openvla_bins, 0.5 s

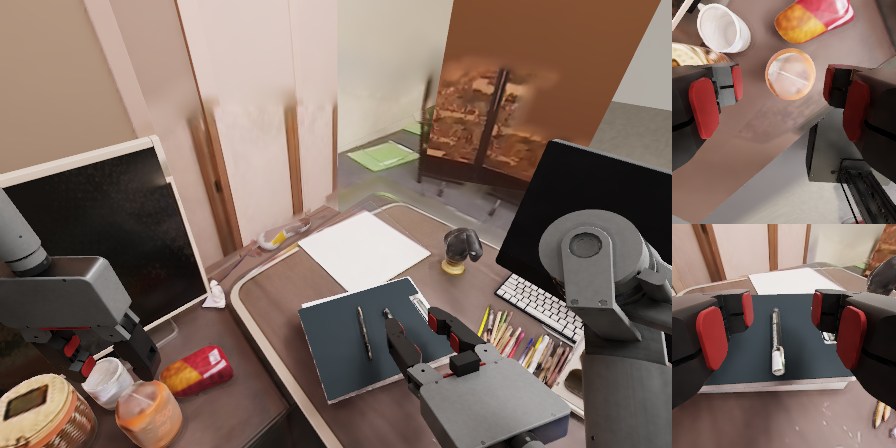R 166 213 683, -26 -26 93, 96 -18 22, 84. L -431 286 630, -1 79 62, 100 2 -1, 106. Base. Camera 741, -1 -80 -60

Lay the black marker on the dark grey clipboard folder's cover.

140 112 118 137 126 130 255 128 126 127 128 128 128 255 128 128 128
